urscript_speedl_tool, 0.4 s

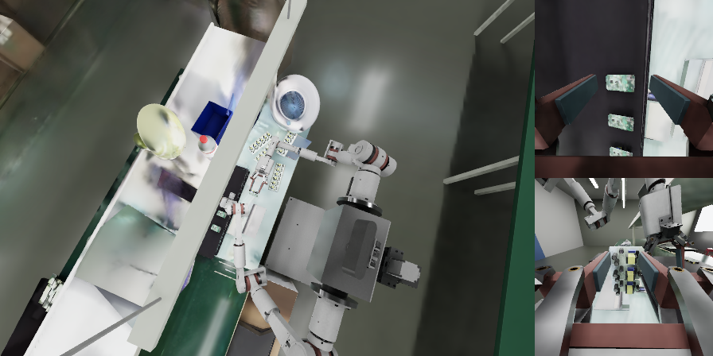R -63 1241 241, -36 -1 -93, -93 0 36, 41. L -214 1308 193, -16 95 27, 91 25 -33, 69. Camera 1418, 0 97 24, 100 0 0

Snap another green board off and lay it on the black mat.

speedl(in_tool([0.000, 0.000, 0.000, 0.00, 0.00, 0.00]), a=5) # right
rq_move(255) # right
speedl(in_tool([0.022, 0.084, -0.088, 0.11, 1.16, -0.10]), a=5) # left
rq_move(26) # left
